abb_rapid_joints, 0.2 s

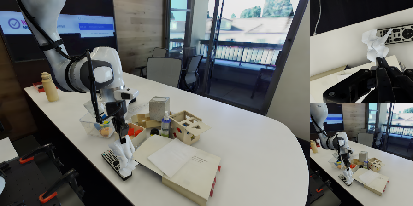R joints -1 15 -14 -149 -26 162 27, 407 -123 198, -6 -18 -98, 30 93 -19, 2. Camera 112 -530 594, 70 57 -43, 63 -77 0
MoveAbsJ [-0.5,15.4,-14.3,-149.0,-25.8,162.3,27.1], vmax, fine, tool0;
g_MoveTo 2.1;

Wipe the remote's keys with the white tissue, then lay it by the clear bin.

MoveAbsJ [0.7,16.9,-17.0,-149.6,-31.0,164.8,28.1], vmax, fine, tool0;
g_MoveTo 0.1;
